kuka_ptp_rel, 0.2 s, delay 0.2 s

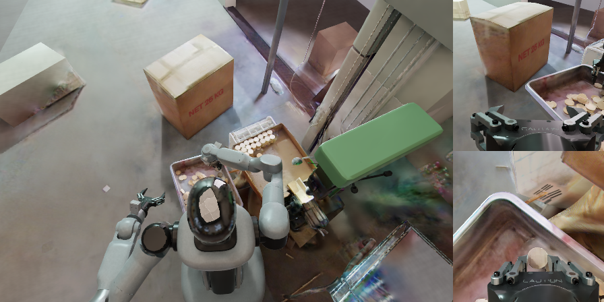R joints 3 79 -61 68 148 6 75, 498 3 579, 9 -11 -99, -54 -84 4, 33. L joints 133 -53 -70 -136 -45 17 9, 299 331 784, 79 -20 -58, -24 -97 0, 101. Camera -144 -34 2044, 46 -2 -89, -5 -100 -1

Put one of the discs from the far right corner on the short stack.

R: PTP_REL {A1 1.47, A2 -1.40, A3 -1.04, A4 1.62, A5 -0.64, A6 -7.14, A7 -1.90}
R: GRIP(27.6)
